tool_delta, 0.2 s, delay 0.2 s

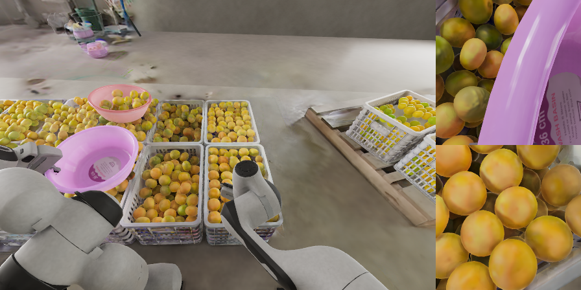R 121 717 344, 11 99 6, 88 -7 -46, 70. L -655 623 439, 33 88 35, 74 -47 48, 10. Camera 1083, 1 72 69, 100 -1 0

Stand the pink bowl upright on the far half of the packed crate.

R500500500500500500501 L483541508501501499490
